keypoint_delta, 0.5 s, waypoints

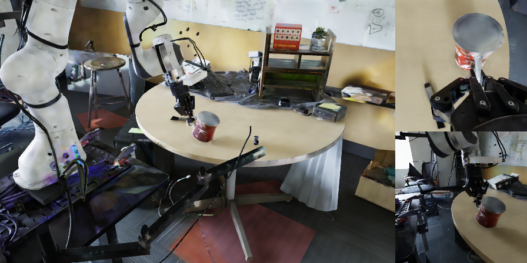R -29 578 1129, 31 93 -18, -47 -2 -88, 14. Camera 656, 0 49 87, 100 0 0

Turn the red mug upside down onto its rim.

R457546536554461464568462489
